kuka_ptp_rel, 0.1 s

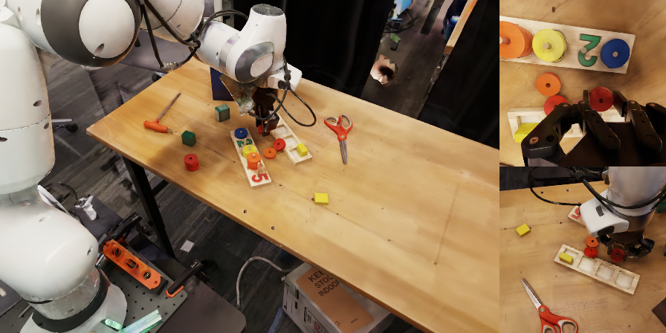R joints 12 21 -10 -115 6 137 24, 606 27 30, -1 1 -100, 44 90 0, 36. Camera 20 -427 698, 50 43 -75, 65 -76 0

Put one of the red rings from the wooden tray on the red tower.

PTP_REL {A1 0.06, A2 -1.64, A3 -0.07, A4 0.40, A5 -0.44, A6 -1.98, A7 0.16}
GRIP(0.0)
